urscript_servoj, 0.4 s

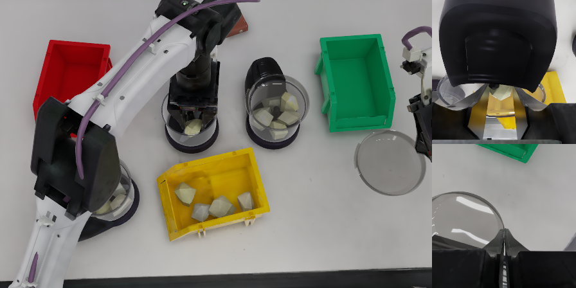R joints -5 75 66 -60 -12 -28, 266 -311 167, 39 16 -91, 41 -91 1, 3. L joints -34 137 127 -80 0 -30, 352 53 77, -2 1 -100, -7 -100 -1, 31. Camera -1 13 868, 36 0 -93, -1 -100 0
servoj([-0.0917, 1.3080, 1.1597, -1.0453, -0.2012, -0.4819]) # right
rq_move(247) # right
servoj([-0.5947, 2.3945, 2.2243, -1.3889, 0.0041, -0.5234]) # left
rq_move(161) # left

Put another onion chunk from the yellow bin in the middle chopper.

rq_move(255) # right
servoj([-0.6029, 2.3828, 2.2086, -1.3728, 0.0060, -0.5316]) # left
rq_move(122) # left
